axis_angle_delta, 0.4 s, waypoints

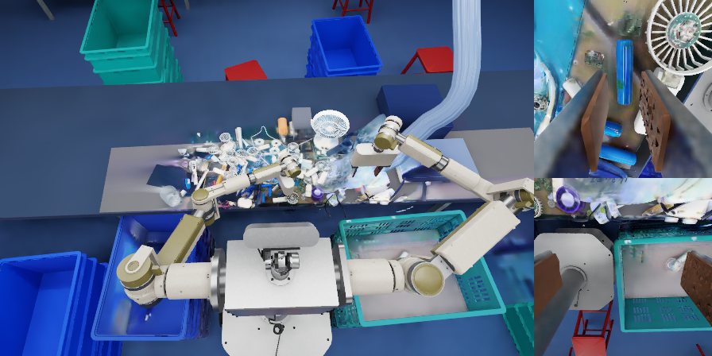R 424 -363 334, -2 1 -100, 1 -100 -1, 84. L 496 -49 49, 0 0 -100, -94 -35 0, 20. Camera -131 25 1338, 47 0 -88, -2 -100 -1

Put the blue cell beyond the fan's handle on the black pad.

right rotation: -0.04 0.95 -0.32 0.1
left position: 0.1 -0.3 -3.1; rotation: 0.03 -0.21 -0.98 0.5
